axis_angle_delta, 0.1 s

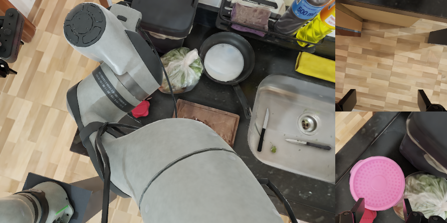R 494 133 203, 27 -1 -96, 61 -77 18, 59. L 408 460 206, 0 0 -100, -98 -18 0, 88. Camera 251 -38 867, 18 5 -98, 27 -96 0

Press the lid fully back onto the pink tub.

right position: 0.0 0.2 0.2; rotation: -0.28 -0.96 -0.02 0.5; gripper: 8.8
left position: 0.0 0.0 0.0; rotation: -0.84 0.53 -0.04 0.1; gripper: 8.8
